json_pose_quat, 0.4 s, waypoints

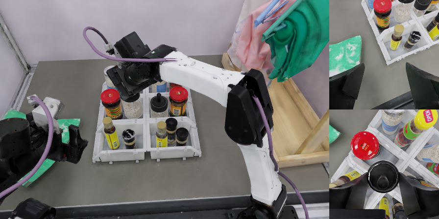R 384 70 179, 54 41 -74, 61 -79 1, 61. L 195 222 202, 84 -34 -41, -38 -93 0, 82. Camera -197 -7 765, 64 -4 -76, -6 -100 0
{"right": {"position": [0.384, 0.070, 0.179], "rotation": [0.113, -0.883, -0.300, -0.343], "gripper": 0.061}, "left": {"position": [0.195, 0.222, 0.202], "rotation": [0.104, 0.824, -0.162, 0.532], "gripper": 0.082}}

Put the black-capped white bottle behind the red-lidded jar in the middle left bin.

{"right": {"position": [0.390, 0.075, 0.144], "rotation": [0.121, -0.876, -0.296, -0.361], "gripper": 0.020}, "left": {"rotation": [0.106, 0.825, -0.159, 0.532]}}
